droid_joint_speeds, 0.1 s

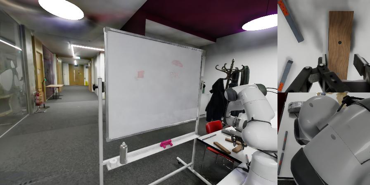R joints -34 38 -27 -119 34 149 4, 509 262 26, 0 1 -100, 2 100 1, 55. Camera -859 -121 665, 49 86 -13, 87 -49 4

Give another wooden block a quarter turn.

[0.15, -0.35, -0.02, -0.25, -0.31, -0.01, -0.39, 0.26]
